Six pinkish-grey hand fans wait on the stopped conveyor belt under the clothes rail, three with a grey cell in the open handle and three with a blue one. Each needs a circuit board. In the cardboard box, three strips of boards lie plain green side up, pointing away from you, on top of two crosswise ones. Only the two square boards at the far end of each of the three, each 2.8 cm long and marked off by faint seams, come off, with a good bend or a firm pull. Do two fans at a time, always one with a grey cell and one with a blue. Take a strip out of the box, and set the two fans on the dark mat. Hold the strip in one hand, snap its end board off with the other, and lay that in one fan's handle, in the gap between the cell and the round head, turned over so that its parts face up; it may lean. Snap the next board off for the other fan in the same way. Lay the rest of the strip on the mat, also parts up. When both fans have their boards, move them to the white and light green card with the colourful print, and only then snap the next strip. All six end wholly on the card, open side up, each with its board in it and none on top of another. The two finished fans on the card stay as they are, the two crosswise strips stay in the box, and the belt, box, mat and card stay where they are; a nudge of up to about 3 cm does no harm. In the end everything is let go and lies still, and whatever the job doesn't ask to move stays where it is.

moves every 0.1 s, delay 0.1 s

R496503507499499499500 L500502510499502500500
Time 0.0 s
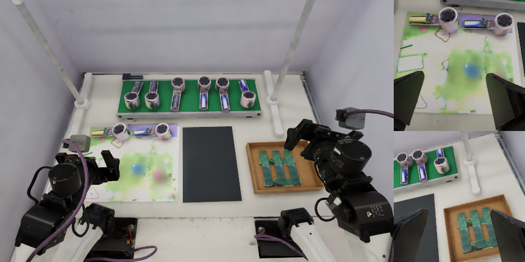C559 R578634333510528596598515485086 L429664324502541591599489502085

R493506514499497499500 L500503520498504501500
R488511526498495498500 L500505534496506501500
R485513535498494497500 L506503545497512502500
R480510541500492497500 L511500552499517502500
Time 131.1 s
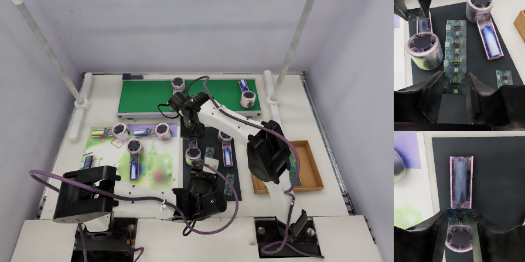C559 R498696364498594535600501503027 L511691327520528594598500479028

R501499502
R501499502
R501499502
hold
hold
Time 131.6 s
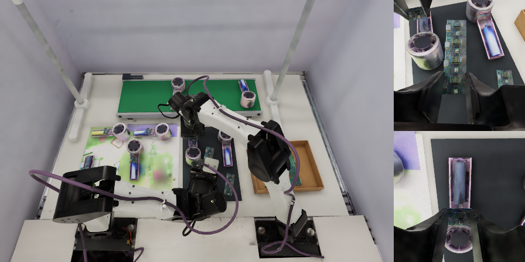C559 R498696365499593536600500503027 L511691327520529594598501479028

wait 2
R499503500
R499506499
R499510499
R501514497
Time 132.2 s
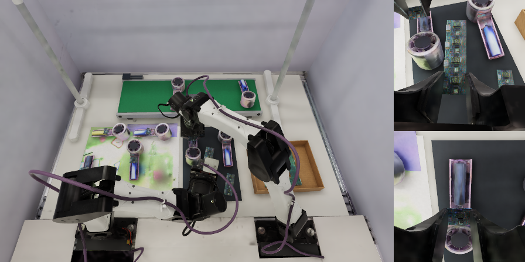C559 R498696365499593537600500503027 L511691327520529594598501479028

R501515496
R500514496
R499511497
R499511496
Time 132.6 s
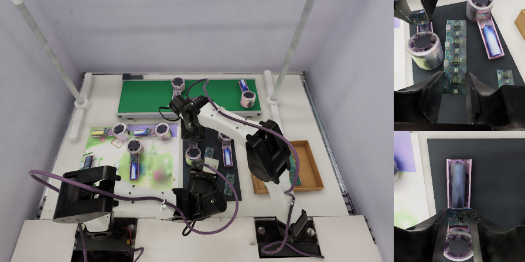C559 R498700365499593536600500503027 L511691327520529594598501479028

R499510496
R499507496
R499505496
R499504496
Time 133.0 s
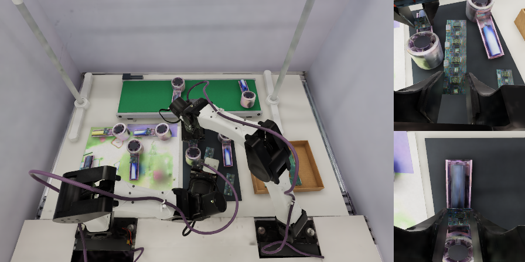C559 R498702365499593537600500504027 L511691327520529594598501478028

R500504495
R500502496
R499501496
R500501496
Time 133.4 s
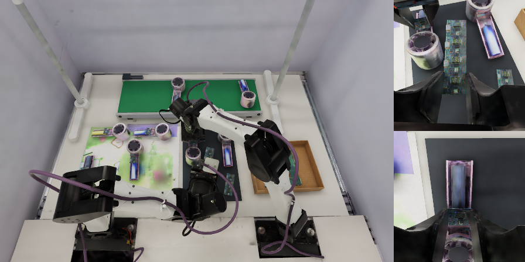C559 R498703365499593537600500504027 L511691327520529594598501478028

R500501496
R500501496
R500500497
hold
hold
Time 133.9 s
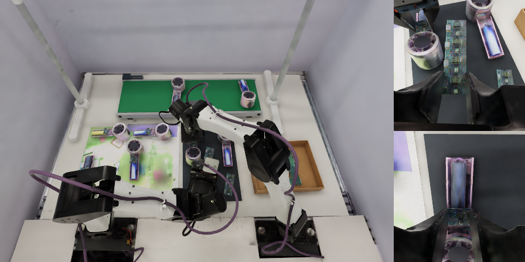C559 R498703363499593536600499504027 L511691327520529594598501478028

hold
R500498500
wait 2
R500498500
R500498500
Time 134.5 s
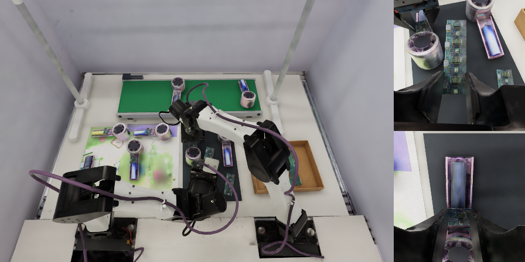C559 R498704363499593536600499504027 L511691327520529594598501478028

R500498500
R500498500501500500514
R499497501501500501505
R499497501
R499497501
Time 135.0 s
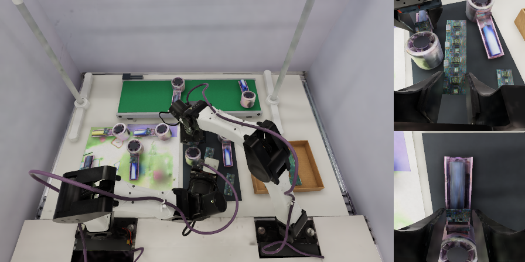C559 R498704363500593536600499503034 L511691327520529594598501478028

R500497500
R500497500
R500497500
R499497501500500500522
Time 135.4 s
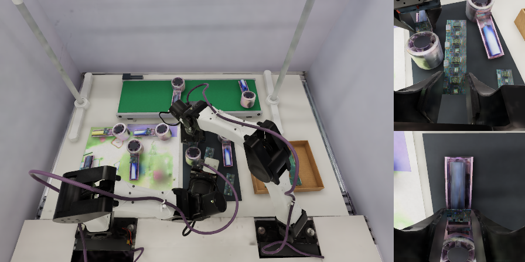C559 R498704363499593536600499503032 L511691327520529594598501478028

R499498501500500500522
R499499501500500500517
hold
hold
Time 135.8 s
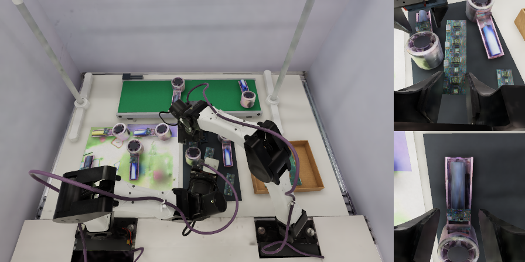C559 R498703363499593537600500503054 L511691327520529594598501478028

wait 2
R500496501
R499492502
R500483503
R501475504500501500500
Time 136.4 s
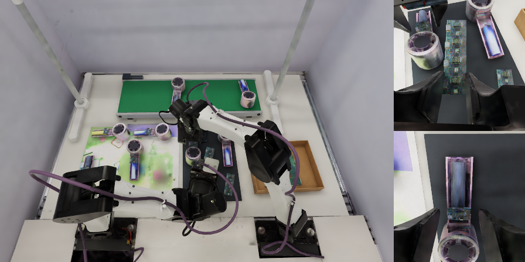C559 R498702364499593537600500503054 L511691327520529594598501478028

R510466496502506500516
R519459488503511499516
R531465477503514499512
R538470471503516499500
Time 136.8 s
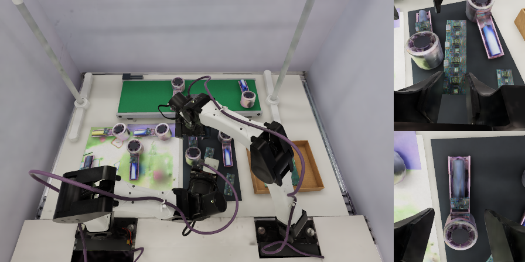C559 R500690363499592540600502497069 L511691327520529594598501478028

R540482467502515498500
R531495476501512497500
R526507480500509497500
R523514482500508497500
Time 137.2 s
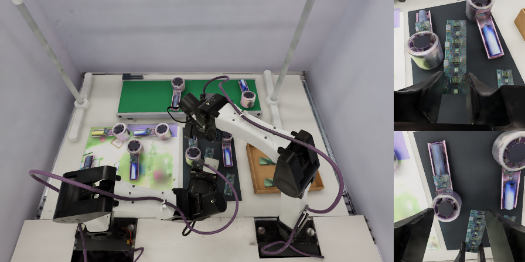C559 R508682355503590544599504486069 L511691327520529594598501478028

R524517481500507497500
R517511486501505499500
R509510494502504500500
R504513499502502500500
